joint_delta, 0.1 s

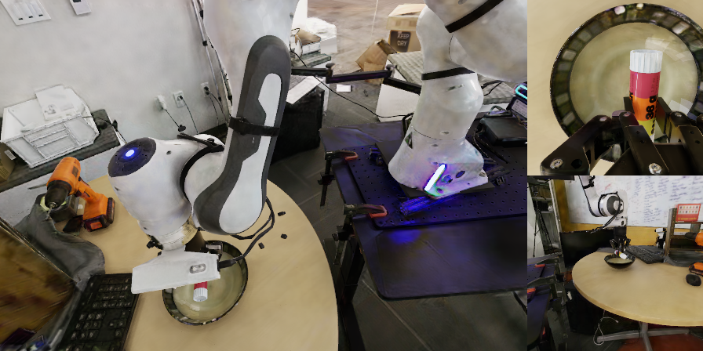R joints 8 41 10 -112 -14 151 114, 572 193 90, -1 0 -100, 100 6 -1, 28. Camera 400 471 635, 1 -72 -69, -99 7 -9

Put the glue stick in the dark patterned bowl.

R506519494503496517506472
